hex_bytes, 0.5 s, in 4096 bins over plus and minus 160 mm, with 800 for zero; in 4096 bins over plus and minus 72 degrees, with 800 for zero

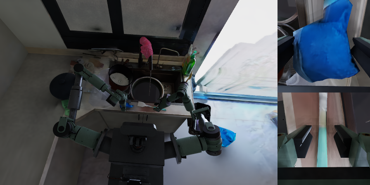R 155 1201 519, -42 90 9, 21 0 98, 35. L -105 1177 536, 3 98 21, -11 22 -97, 75. Camera 1439, 1 88 48, 100 -1 0

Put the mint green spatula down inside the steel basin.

8048048088008058018557FB80E808800800800023
